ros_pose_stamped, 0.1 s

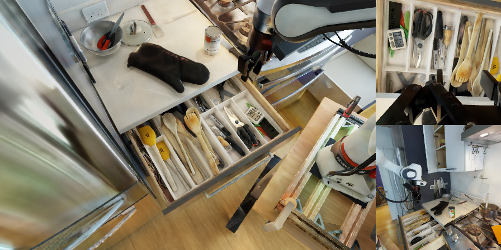R 397 45 267, -6 17 -98, 22 96 15, 54. Camera 247 537 880, 28 -34 -90, -77 -63 0
pose: {position: {x: 0.3973, y: 0.0450, z: 0.2671}, orientation: {x: -0.107, y: -0.990, z: -0.079, w: 0.039}}
gripper: {position: 0.0540}

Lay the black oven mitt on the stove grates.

pose: {position: {x: 0.4411, y: 0.0584, z: 0.2501}, orientation: {x: -0.125, y: -0.989, z: -0.070, w: 0.036}}
gripper: {position: 0.0538}
